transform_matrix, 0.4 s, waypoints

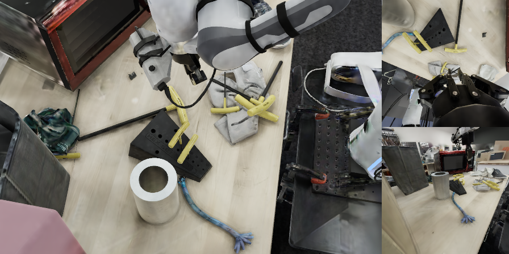R 505 25 186, -9 -17 -98, 58 -81 9, 26. Camera 393 650 1026, 9 -50 -86, -98 -18 -1
matrix: 0.809 0.581 -0.089 0.505 0.562 -0.809 -0.170 0.025 -0.171 0.087 -0.981 0.186; gripper: 0.026

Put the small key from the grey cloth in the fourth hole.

matrix: 0.954 0.296 -0.053 0.414 0.281 -0.940 -0.192 0.004 -0.106 0.169 -0.980 0.103
